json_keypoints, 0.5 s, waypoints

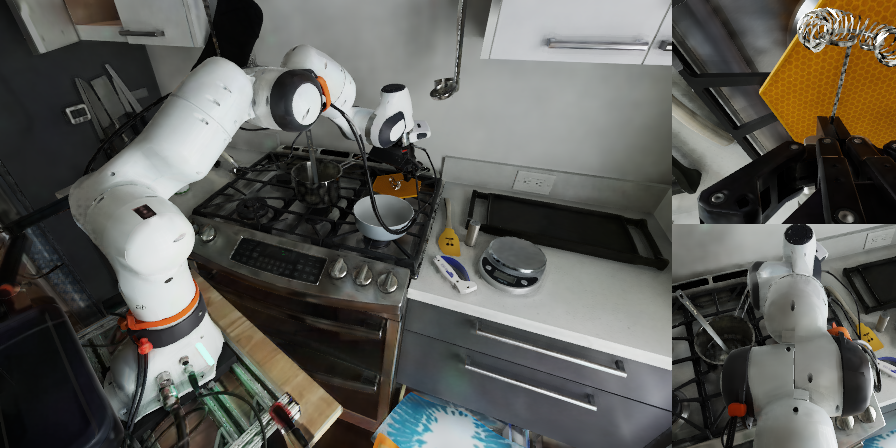R 841 13 100, 35 -3 -94, 5 100 -1, 4. Camera -77 -520 656, 58 56 -59, 68 -73 -2
{"arm": {"points": [799.8, 16.9, 212.8, 840.7, 1.6, 100.4, 841.9, 25.3, 100.1]}}

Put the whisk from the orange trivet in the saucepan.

{"arm": {"points": [682.9, 65.5, 342.7, 712.1, 52.6, 226.5, 713.7, 72.5, 226.5]}}
